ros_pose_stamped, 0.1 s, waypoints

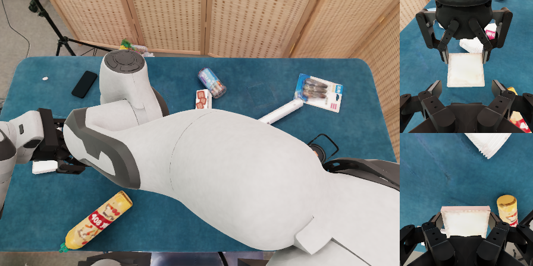R 389 229 167, -13 28 -95, -91 -41 0, 74. L 357 292 195, 25 -56 -79, -91 -42 0, 85. Camera 154 -5 853, 37 1 -93, 5 -100 1
right_pose: {position: {x: 0.3891, y: 0.2292, z: 0.1665}, orientation: {x: -0.830, y: 0.535, z: 0.132, w: 0.082}}
right_gripper: {position: 0.0744}
left_pose: {position: {x: 0.3573, y: 0.2916, z: 0.1950}, orientation: {x: 0.796, y: -0.510, z: 0.274, w: 0.177}}
left_gripper: {position: 0.0845}

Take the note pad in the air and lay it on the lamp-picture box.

right_pose: {position: {x: 0.3884, y: 0.2299, z: 0.1665}, orientation: {x: -0.833, y: 0.531, z: 0.132, w: 0.082}}
right_gripper: {position: 0.0345}
left_pose: {position: {x: 0.3621, y: 0.2814, z: 0.1849}, orientation: {x: 0.795, y: -0.511, z: 0.274, w: 0.178}}
left_gripper: {position: 0.0848}
